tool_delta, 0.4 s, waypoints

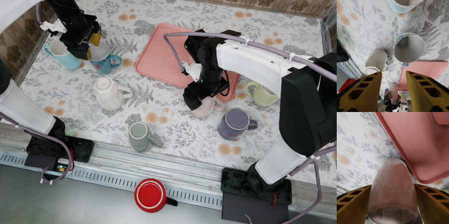R 113 634 333, 0 100 -1, 81 0 58, 74. L -233 537 449, 11 99 -3, 29 -1 96, 45. Camera 701, 0 91 41, 100 0 0

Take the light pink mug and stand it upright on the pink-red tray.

R499499452501500501460 L461502490484473533501
